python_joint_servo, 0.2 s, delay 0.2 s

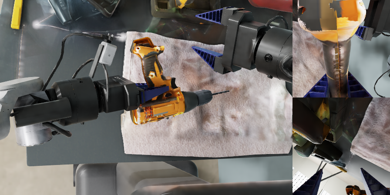R joints -4 -23 16 -123 -40 69 17, 340 -52 136, 42 51 -75, -87 -2 -50, 68. L joints -29 56 -83 -89 16 -39 6, 225 26 105, 22 -96 -19, -30 -25 92, 27. Camera 149 202 846, 7 -19 -98, -2 -98 19
right.servo_j([-0.077, -0.402, 0.287, -2.149, -0.706, 1.206, 0.299])
right.gripper.move(0.068)
left.servo_j([-0.515, 0.980, -1.441, -1.554, 0.286, -0.677, 0.097])
left.gripper.move(0.027)

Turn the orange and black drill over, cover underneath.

left.servo_j([-0.567, 0.854, -1.529, -1.348, 0.351, -0.777, -0.140])
left.gripper.move(0.000)
